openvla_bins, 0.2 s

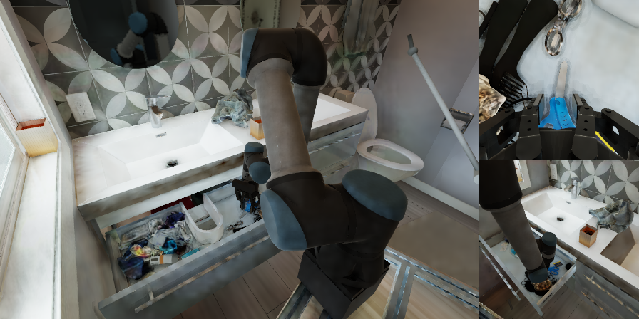R 35 214 1046, -8 91 42, -87 -27 41, 36. Camera 522, 0 -83 -55

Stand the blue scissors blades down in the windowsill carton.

128 128 128 128 128 128 97
